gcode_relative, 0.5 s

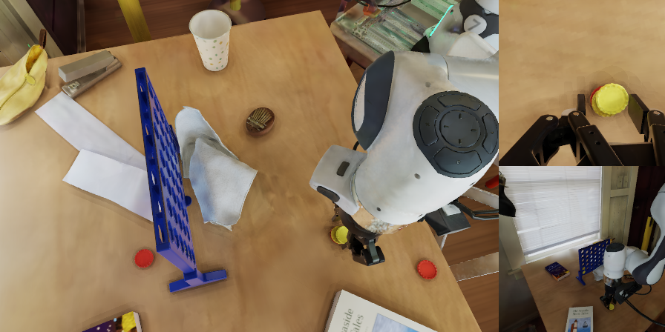R 497 85 26, -2 -2 -100, 49 87 -2, 47. Camera 714 81 587, -30 -32 -90, -73 68 -1

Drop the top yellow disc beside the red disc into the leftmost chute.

G91 G1 X0.1 Y0.6 Z0.4 A0.1 B-0.1 C0.2 S46.7
